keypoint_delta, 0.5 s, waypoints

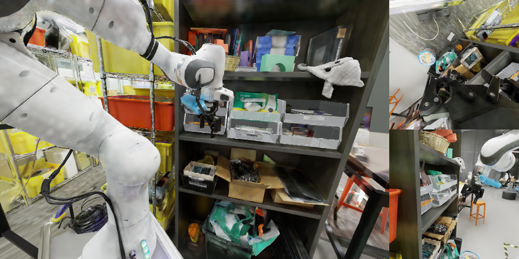R 63 200 613, 1 97 25, -48 -22 85, 88. Camera -81, 1 29 96, 100 -4 0

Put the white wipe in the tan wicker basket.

R634478466437487633503376592
